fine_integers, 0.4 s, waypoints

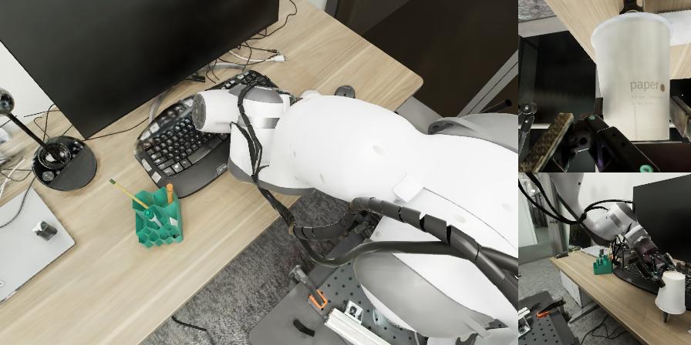R 627 -137 155, -14 -83 -55, 99 -17 -1, 66. Camera 309 311 857, 34 -30 -89, -64 -77 1
62749,-13733,15524,17736,15077,-9720,6600

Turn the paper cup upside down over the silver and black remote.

63365,-13522,9119,17864,15221,-9520,6534
